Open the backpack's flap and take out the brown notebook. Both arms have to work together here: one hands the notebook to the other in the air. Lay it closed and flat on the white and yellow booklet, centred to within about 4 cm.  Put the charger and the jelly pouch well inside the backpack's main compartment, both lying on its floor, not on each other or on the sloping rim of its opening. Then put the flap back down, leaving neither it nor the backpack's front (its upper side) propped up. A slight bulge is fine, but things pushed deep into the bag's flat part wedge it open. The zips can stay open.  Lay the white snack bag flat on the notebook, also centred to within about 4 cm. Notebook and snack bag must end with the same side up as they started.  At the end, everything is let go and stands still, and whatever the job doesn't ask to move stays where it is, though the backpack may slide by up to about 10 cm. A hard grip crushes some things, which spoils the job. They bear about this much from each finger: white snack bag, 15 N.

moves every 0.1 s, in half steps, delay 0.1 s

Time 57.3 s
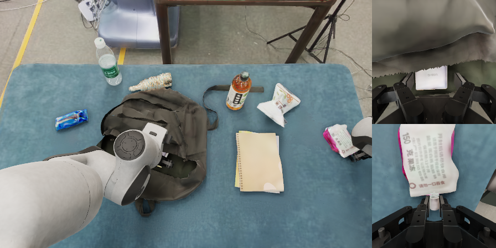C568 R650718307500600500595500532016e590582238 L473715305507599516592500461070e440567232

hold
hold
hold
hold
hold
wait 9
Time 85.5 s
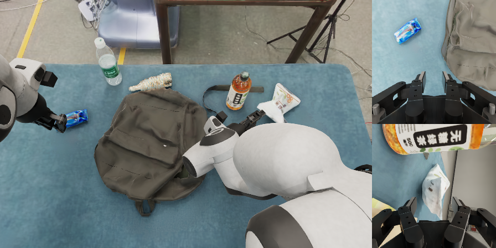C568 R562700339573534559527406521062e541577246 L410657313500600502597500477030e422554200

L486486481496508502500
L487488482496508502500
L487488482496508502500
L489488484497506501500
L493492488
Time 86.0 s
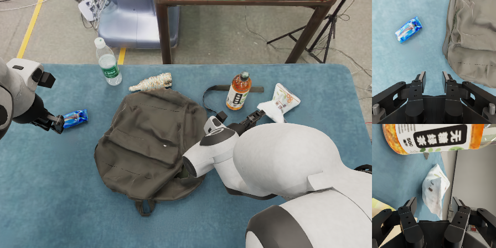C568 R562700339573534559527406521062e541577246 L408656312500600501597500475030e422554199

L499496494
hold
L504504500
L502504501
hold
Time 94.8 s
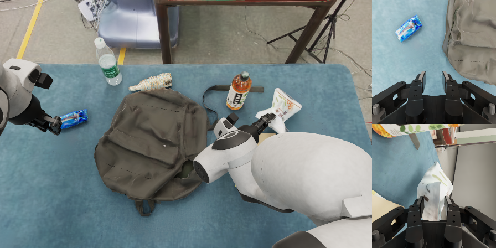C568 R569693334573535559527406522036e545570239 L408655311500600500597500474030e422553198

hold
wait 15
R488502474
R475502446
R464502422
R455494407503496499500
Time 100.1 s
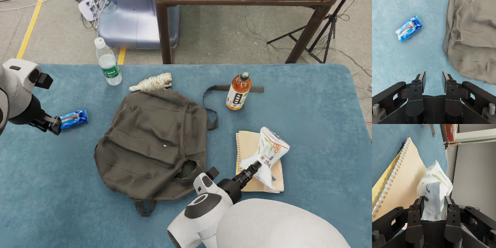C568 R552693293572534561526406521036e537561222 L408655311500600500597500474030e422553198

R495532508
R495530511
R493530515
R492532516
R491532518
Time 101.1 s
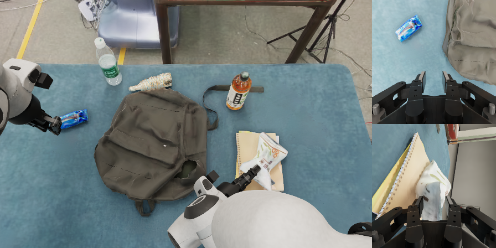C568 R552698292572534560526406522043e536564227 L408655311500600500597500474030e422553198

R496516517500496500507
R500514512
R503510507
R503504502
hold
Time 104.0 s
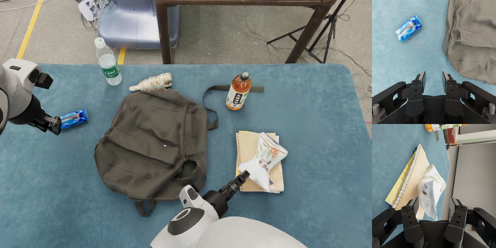C568 R540692285571535562527406522055e533560218 L408655311500600500597500474030e422553198

R489470481
R500490486
R500500486494502498500
R498502489494504498500
R494502491
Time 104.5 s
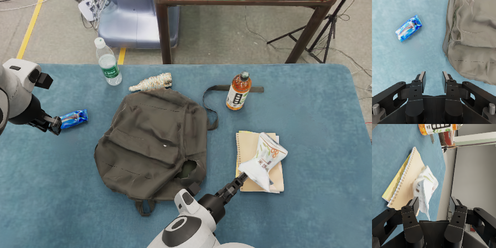C568 R538686283570533563526406521055e534557210 L408655311500600500597500474030e422553198

R493500496
R491498499
R493498503
R495498504
R496500502
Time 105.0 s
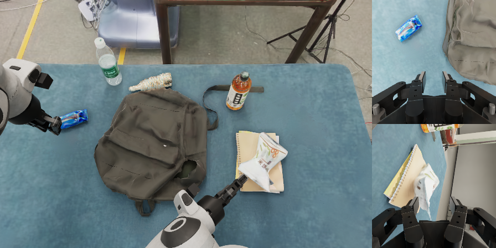C568 R538686281571534561526406522055e534557210 L408655311500600500597500474030e422553198

hold
hold
hold
hold
hold
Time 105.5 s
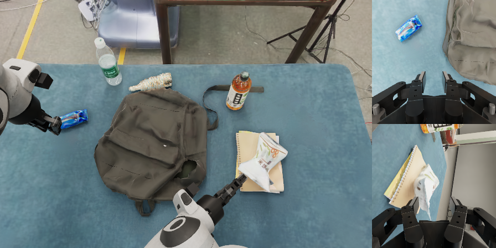C568 R537686282571534561526406522055e534557210 L408655311500600500597500474030e422553198

hold
hold
hold
hold
hold
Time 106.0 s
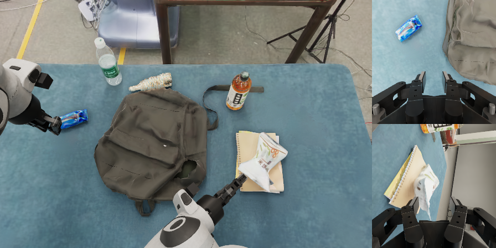C568 R537686282571534561526406522055e534557210 L408655311500600500597500474030e422553198

hold
hold
hold
hold
hold
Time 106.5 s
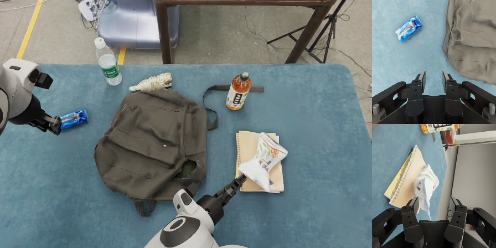C568 R537686282571534561526406522055e534557210 L408655311500600500597500474030e422553198

done
